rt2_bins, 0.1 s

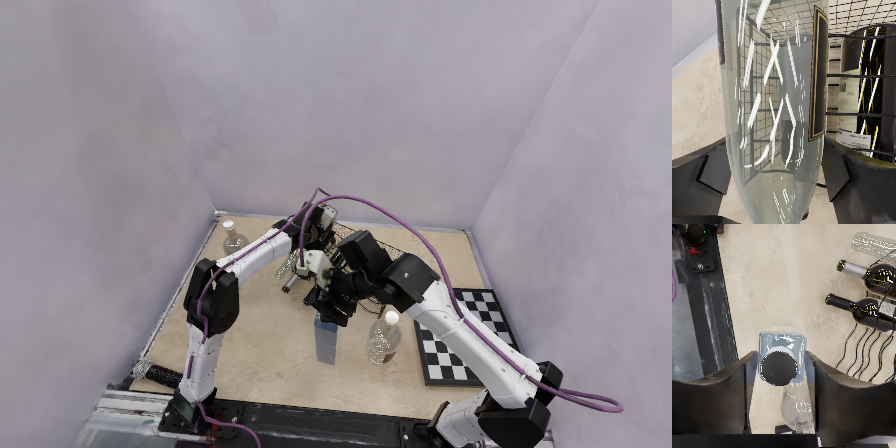R 193 1 301, 10 69 -72, 99 -14 0, 50. L 512 97 154, 71 -6 -70, -39 -86 -32, 82. Camera -94 -27 873, 70 3 -72, 8 -100 3

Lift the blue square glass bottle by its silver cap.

0 128 128 128 128 128 128 224 127 128 131 127 129 128 134
